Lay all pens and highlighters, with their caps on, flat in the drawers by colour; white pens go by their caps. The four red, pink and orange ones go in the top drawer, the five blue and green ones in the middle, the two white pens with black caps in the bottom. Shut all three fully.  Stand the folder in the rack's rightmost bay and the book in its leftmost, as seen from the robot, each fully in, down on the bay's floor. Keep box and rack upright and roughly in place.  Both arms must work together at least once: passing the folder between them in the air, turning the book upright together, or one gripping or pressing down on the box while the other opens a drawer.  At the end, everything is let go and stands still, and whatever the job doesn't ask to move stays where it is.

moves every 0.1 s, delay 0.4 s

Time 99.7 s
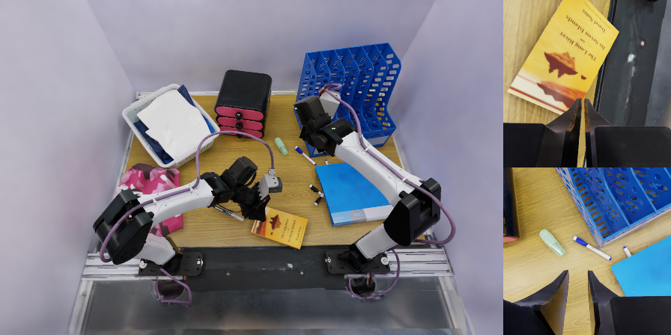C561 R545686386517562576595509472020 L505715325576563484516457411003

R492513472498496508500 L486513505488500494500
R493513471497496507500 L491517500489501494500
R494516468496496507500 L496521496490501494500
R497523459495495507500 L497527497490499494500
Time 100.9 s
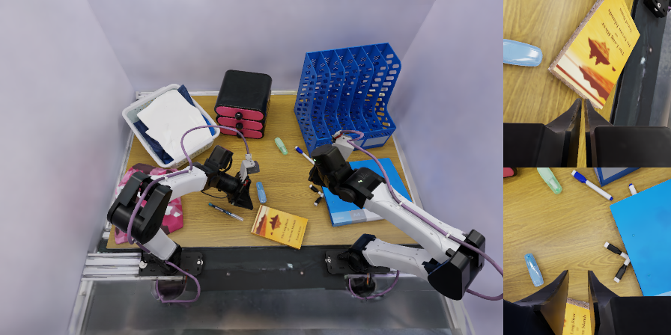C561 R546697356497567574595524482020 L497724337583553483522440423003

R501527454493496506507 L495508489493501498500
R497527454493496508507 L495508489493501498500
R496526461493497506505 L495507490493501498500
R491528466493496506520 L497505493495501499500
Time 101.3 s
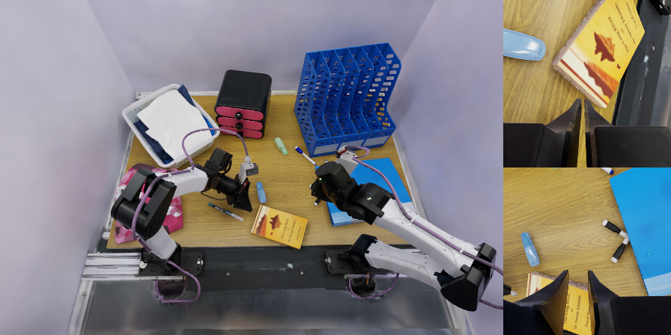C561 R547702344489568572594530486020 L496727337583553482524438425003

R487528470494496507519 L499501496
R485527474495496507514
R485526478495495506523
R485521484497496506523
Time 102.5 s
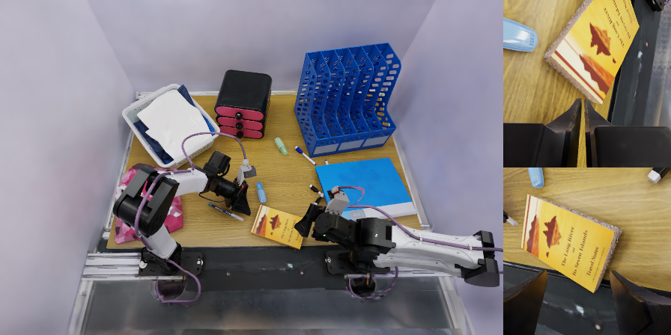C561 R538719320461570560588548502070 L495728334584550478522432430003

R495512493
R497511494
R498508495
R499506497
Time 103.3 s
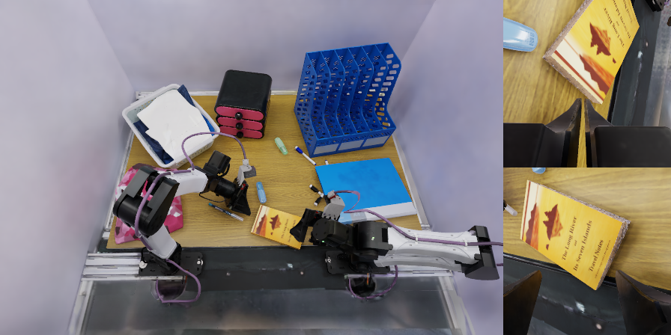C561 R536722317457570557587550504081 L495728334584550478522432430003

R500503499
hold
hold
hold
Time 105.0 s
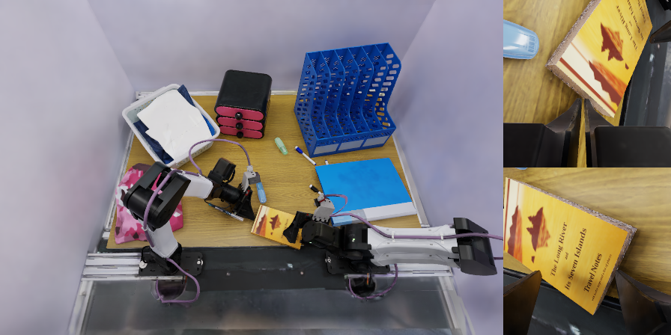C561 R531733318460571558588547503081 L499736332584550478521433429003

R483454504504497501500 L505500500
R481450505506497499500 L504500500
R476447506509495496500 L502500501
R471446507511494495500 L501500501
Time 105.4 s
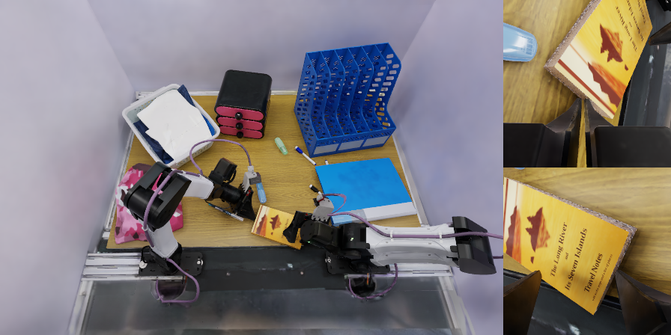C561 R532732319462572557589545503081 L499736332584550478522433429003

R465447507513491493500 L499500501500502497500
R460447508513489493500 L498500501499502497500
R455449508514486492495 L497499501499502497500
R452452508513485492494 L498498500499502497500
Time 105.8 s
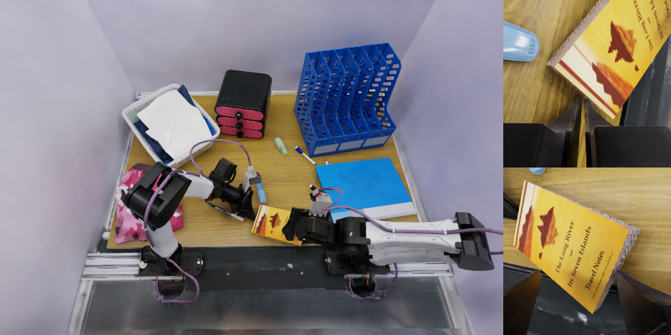C561 R529722319468574559594533509082 L499736332583551479523433429003

R449458508512483492491 L499496500499502497500
R444461508510482493494 L499496499499503497505
R440467508508482496493 L499496499499503497506
R436471507505482499500 L499496499500503497507
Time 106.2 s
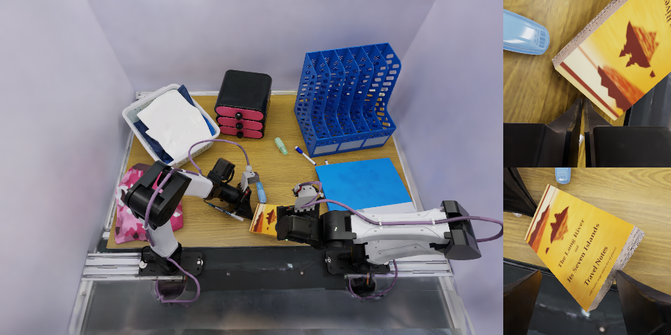C561 R523712320473574562596516522080 L497737333583552480524433429002

R435478506502483502500 L500496499500503497507
R436486504499485503500 L500496499500503497506
R440493504497488504500 L500497500500502498505
R446500504495491504500 L500498501
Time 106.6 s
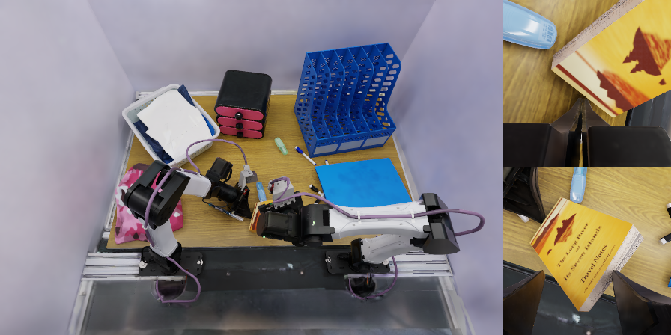C561 R514704324479571567592492537072 L496737334583552480525433430000

R455505503494494503500 L499498499499502499500
R462509503493495501500 L498498497498502499500
R472512501492496499500 L493492497493500499500
R480514500492496498500 L488485498489498499500
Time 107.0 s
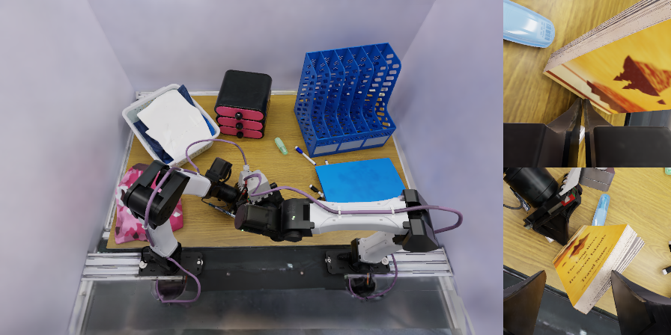C561 R499697327472566570587487547070 L495737334583551479524433430003

R489513499493497498500 L486471500482495497500
R495512499493498497500 L488459506480492495500
R499512498494498496500 L495458508485494494500
R503509497494498496500 L500457510488495493500
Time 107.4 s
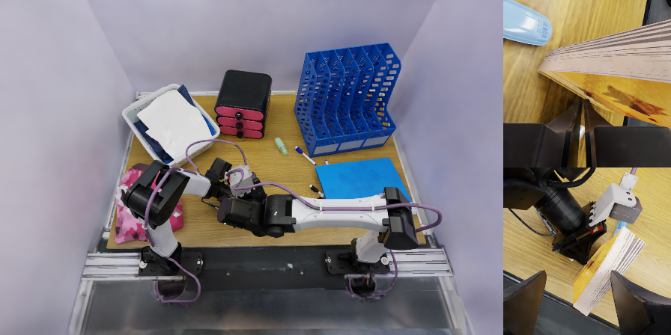C561 R487695330468564570587491548070 L495737333583551478524431431003

R506506497494498496500 L502460509490495493500
R506505497494498496500 L502466510491495494500
R507500496494498496500 L503472509494496494500
R508495496494498496500 L504477508496498495500
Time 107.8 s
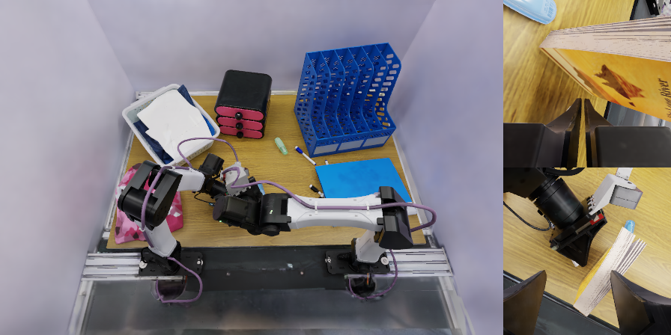C561 R485695331466563570587493549070 L490731333585548476528422444003

R508494495494498496500 L504481507498499495500
R507491496495498497500 L503482508499499496500
R505488497496499499500 L503483508500499495500
R504486498497499500500 L504483508500499495500
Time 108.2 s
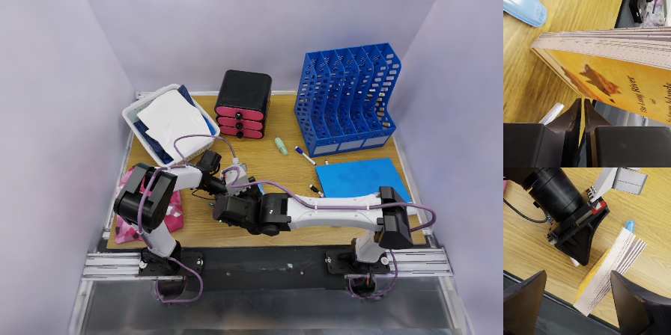C561 R485695331467564569587493549070 L490726334586544476529418450003

R503484499497499501500 L503485508500499496500
R503483499497499501500 L502490505
R503484499497499501500 L501495502
R503487499
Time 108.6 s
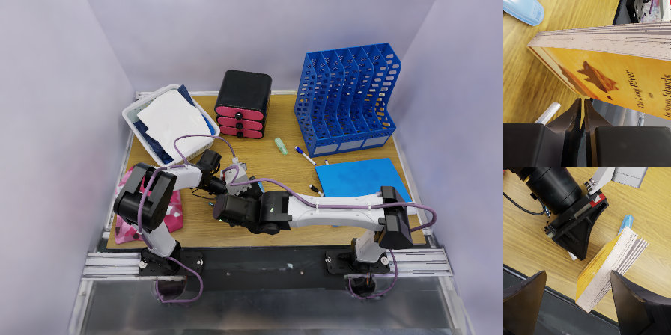C561 R486694330468567567586491550070 L490725334587543476528417452003

R503490499
R503491499
R503491499
R502491499
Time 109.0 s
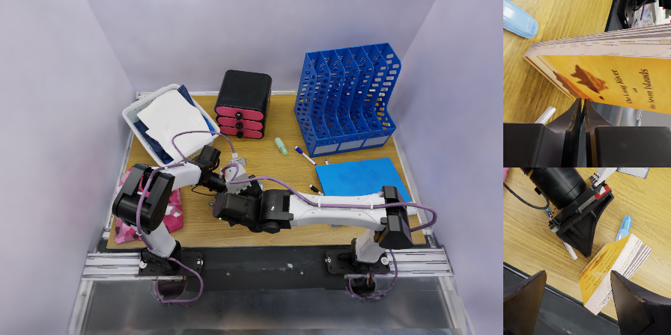C561 R486692329467567567586492550070 L491722336588541477526416452003

R502491500
R503493501
R503495501
R502496500
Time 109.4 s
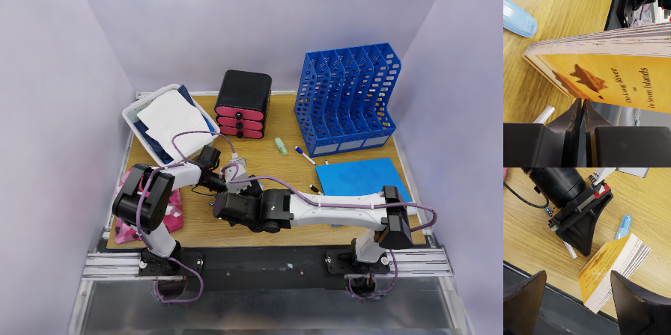C561 R486692329467568566586492551070 L491722336588540476526416453003

R501496500
R500497500
R500498500
hold
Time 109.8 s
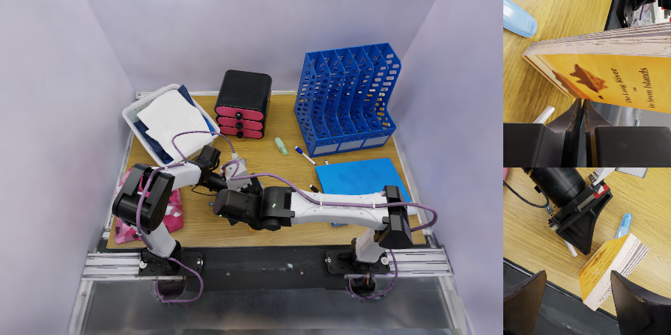C561 R487691329467569565586492551070 L491722336588540476526416453003

hold
hold
hold
R505501502500508501500
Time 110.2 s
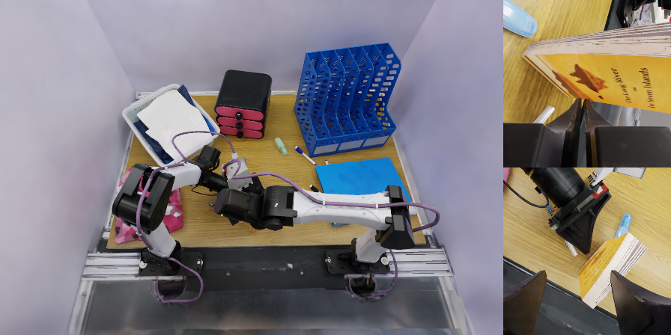C561 R487690329467569565586493551070 L491722336588540476526416453003

R512501503499516502500
R518501503498524502500
R521501505498528501500
R523505505498531500500
R526512505498532497500
R524514505498531496500
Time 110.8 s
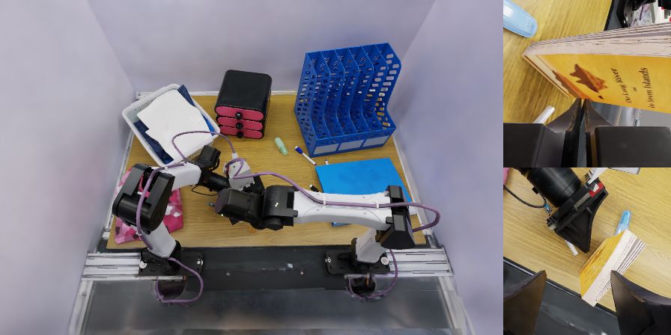C561 R488689329469569565589496546070 L491722336588540476526416453003

R521512505499529497500
R513516506500524499500
R508522506501519499500
R504534507502512498500
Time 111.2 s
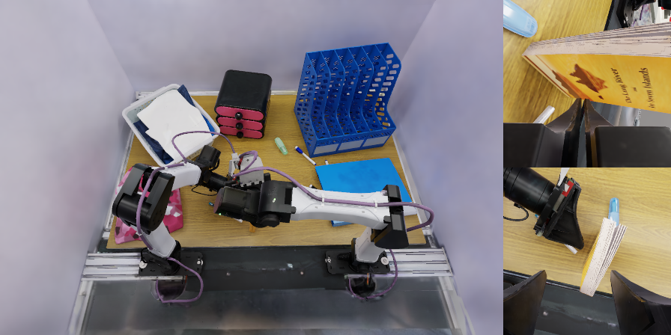C561 R492687330483571569598503521070 L491722336588540476526416453003

R501544507502506496500
R506550506502503493493
R507547505502502492493
R505532505503502494463
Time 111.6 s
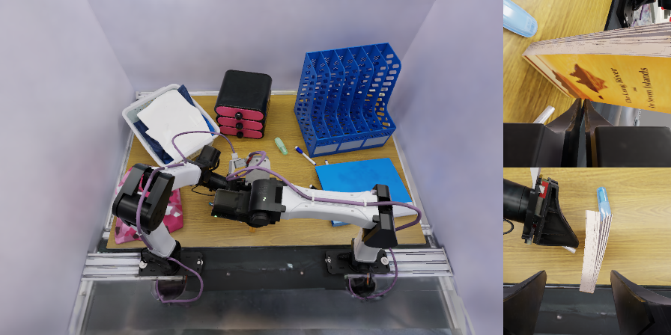C561 R494688330494573568600507501070 L491722336588540476526416453003

R503520505503502496467
R501514505503502496477
R502513505503502496500
R504513505503502495500
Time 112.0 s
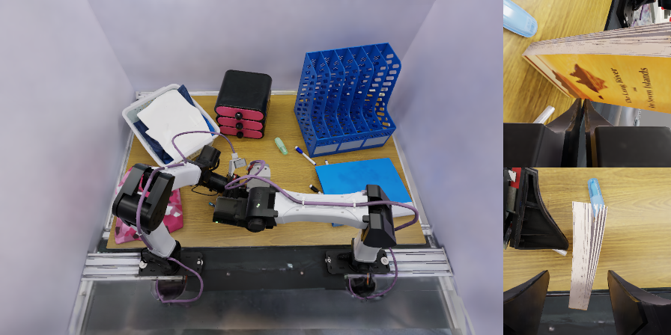C561 R497700330500573568600502498054 L491722336588540476526416453003

R504513505503502495500
R504512504502501495500
R503509503502501496478 L485497498500502500512
R502504502501500498478 L471494496500504500512
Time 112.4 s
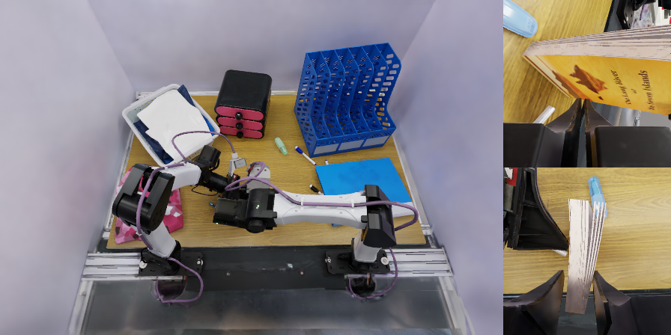C561 R496701330499573568600504498031 L491722336588541477526416453003

R501500502501500500485 L461491495499505500508
R501499501500500499487 L458486500500505499510
R501499501500500499487 L457485500499506498509
R501499501500500499487 L468488496497505498507
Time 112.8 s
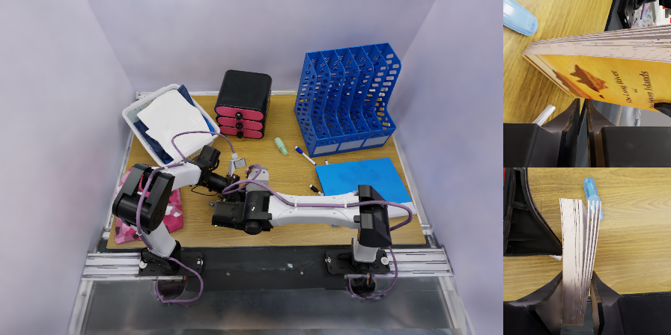C561 R497704331503572569600500496024 L489722336588541476527416453011

R505485501500498497490 L474491501497503498506
R509470501499497494490 L480493506497500499506
R508470501500497495490 L485495509
R511463509500495497490 L490497507
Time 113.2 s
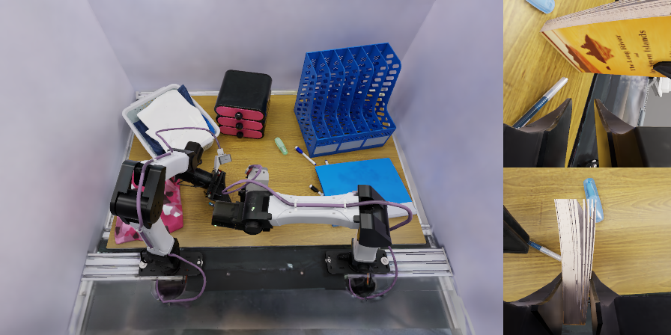C561 R497704331503572570600500496023 L477719339588542478527418450024

R516464516500493498490 L496497500
R518463520500492498490 L498497498497501500500
R522456524500491502490 L499497499497501500500
R522454523500490504490 L499498500
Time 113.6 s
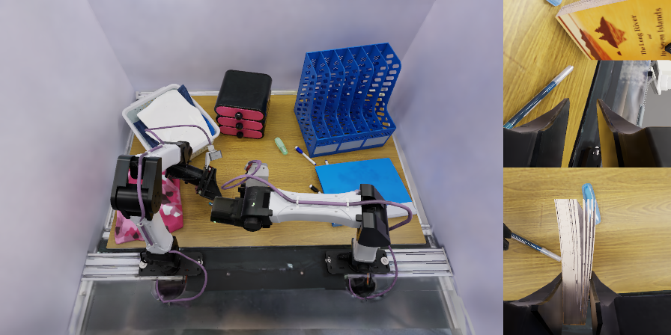C561 R497700332504572569600498497023 L471718342588541479526418450030

R523456524499490504490 L499498500
R515468515499491504490
R514473514498491503490
R514475515498490503490
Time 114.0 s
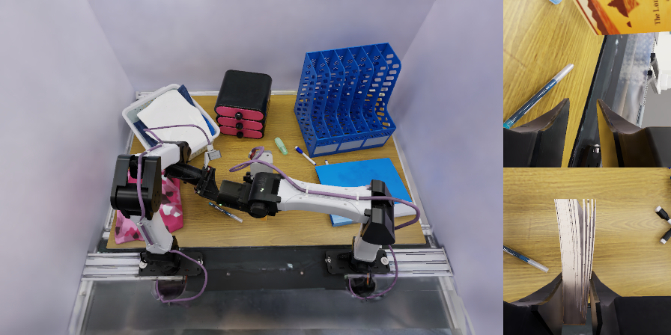C561 R503694339506571570600492500023 L470717342588541478526418450030

R518470520498490505490
R514471516499491506490
R513468516500491507490
R511468516500489507490
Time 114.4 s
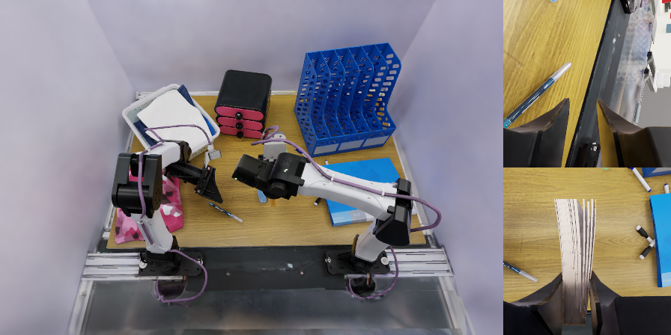C561 R511686347504572570600492503023 L470717341588541476526416452030

R513466520500489507490
R508467517501491508490
R507462517503490509490
R506458519503489510490
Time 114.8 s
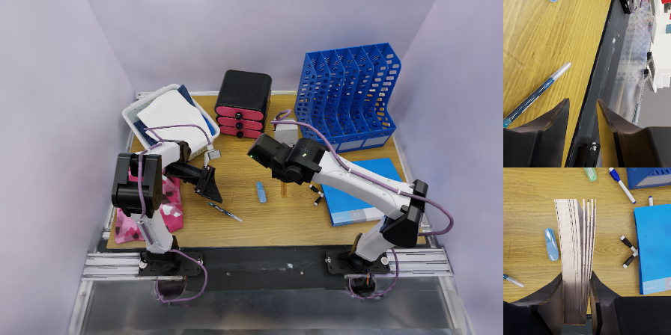C561 R519682354504573568599490505023 L470717341588541477526416452030

R510455523503489511490
R506458519504491511490
R506459519505490510490
R505460519505488510490
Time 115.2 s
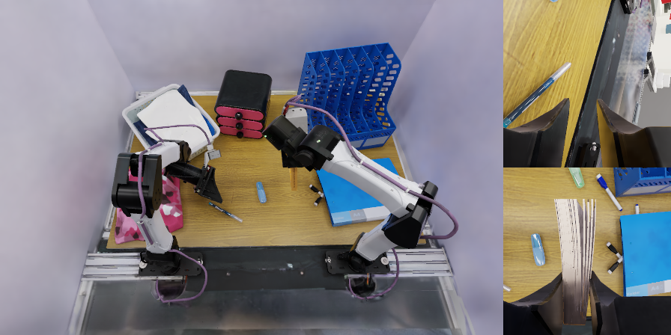C561 R526679361504576565599488508023 L470717341588541477526416452030

R508457524505488510490
R506462520506490509490
R504468522506489508490
R503475524505487507490
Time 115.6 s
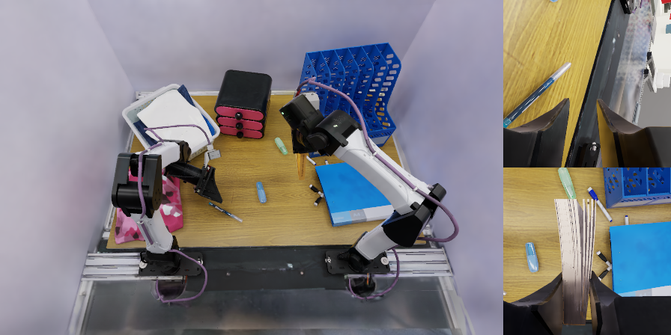C561 R533673369501576565599491510023 L470717341588541477526416452030

R506474532505487508490
R504472530507489508490
R503475531508489508490
R502478531509488508490
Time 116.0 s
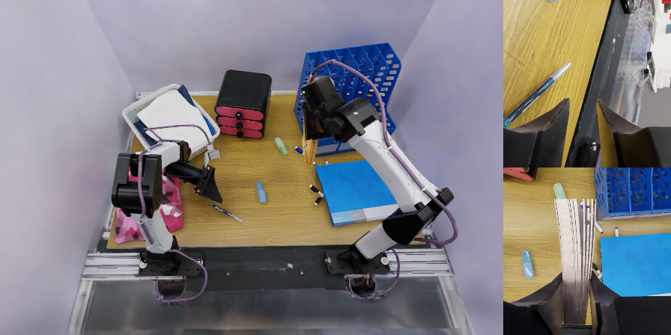C561 R540666376497575566599494512023 L470717341588541477526416452030

R506479538510488508490
R503477535511490508490
R502477533511491508490
R497477529511491508490
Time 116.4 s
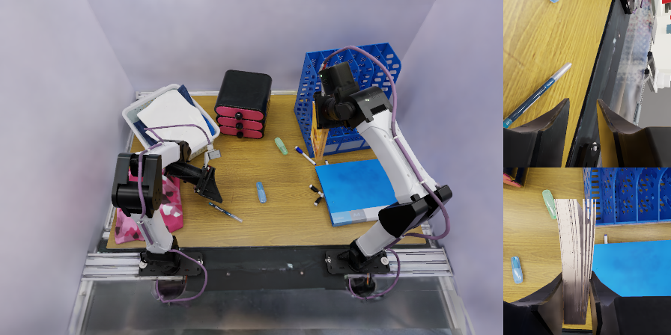C561 R548666383496577564599495513023 L470717342588541477526417451030

R497477528511492508490
R498477527511493507490
R496477524512494507490
R493475522512493507490
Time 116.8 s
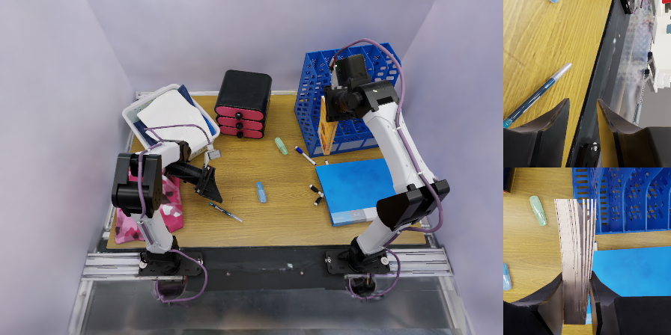C561 R556668391495578563599495514023 L470717342588541477526417451030

R491474521512493507490
R491475520512493507490
R491475520512493506490
R491475519512493506490
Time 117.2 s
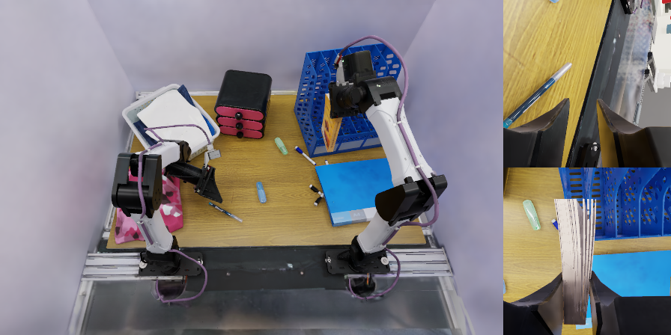C561 R561669395495578562599496513023 L470717342588541477526417451030

R490475520512493506490
R489475519512493506490
R488473518512493506490
R486472516512493506490
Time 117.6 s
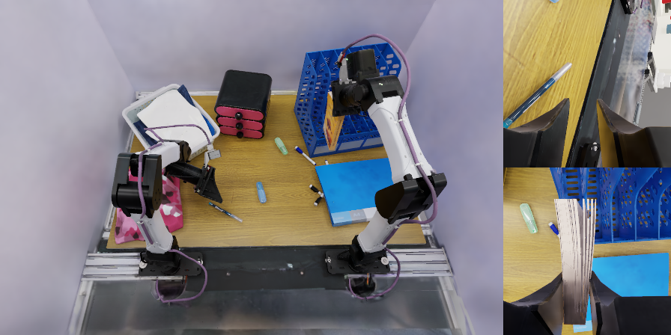C561 R563670397495578562599496512023 L470717342588541477526417451030

R485471515512493507490
R485473513512493507490
R485473513511493506490
R487475512511494506490
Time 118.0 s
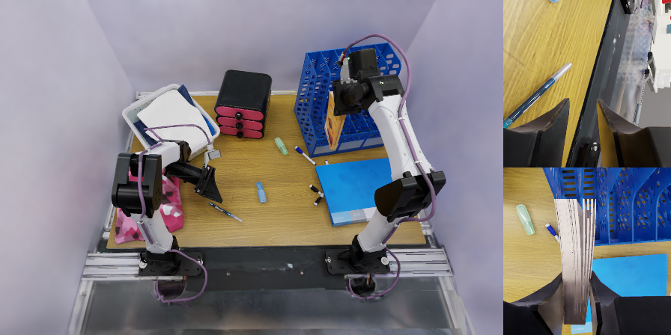C561 R564671399496578562599496512023 L470717342588541477526417451030

R489479509509495505490
R492489506506497503490
R496495501502498501490
R499497499
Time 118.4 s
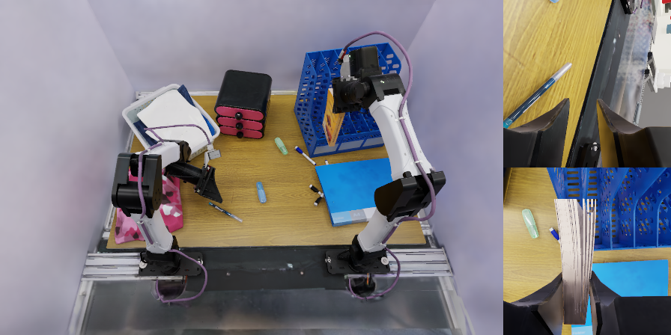C561 R563668400492576565599498515023 L470717342588541477526417451030

R500498497
R500498497
R501498497
R501498498
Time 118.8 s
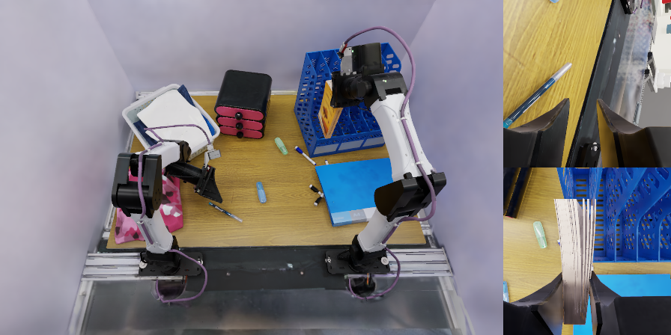C561 R561665403487571569598500518023 L470717342588541477526417451030

R502498498
R501499498
R502501497
R501502497
R502502497
R501502498
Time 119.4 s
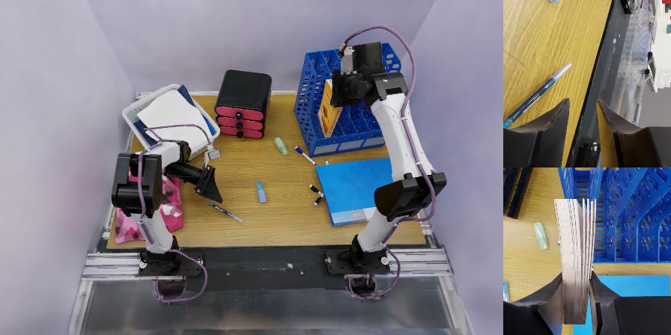C561 R561664403487571570598500518023 L470717342588541477526417451030

R501501498
hold
hold
hold
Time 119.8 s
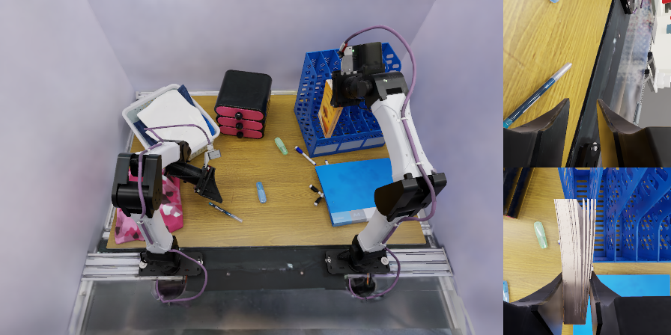C561 R561664403487571569598500518023 L470717342588541477526417451030

hold
R498502515 L508501500507502498500
R496503529501499501490 L516501501514505496500
R496503529 L515501500514504496500
R494516537501499500490 L521498495517506495500
R495525540500499500490 L524497492519507494500
